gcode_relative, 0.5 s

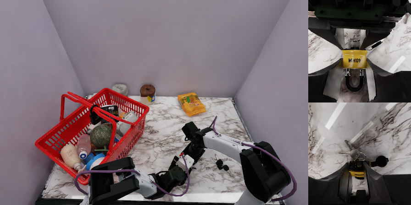R 264 -144 30, 11 0 -99, -68 -73 -8, 30. L 231 -119 24, 70 -60 -38, -66 -75 -3, 44. Camera -79 30 826, 70 1 -72, 2 -100 1

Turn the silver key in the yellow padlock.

T1 G91 G1 X0.1 Y0.2 Z0.3 A-0.1 B0.4 C-0.2 S30.3
T2 G91 G1 X0.2 Y-0.5 Z-0.1 A0.0 B0.0 C0.0 S29.7
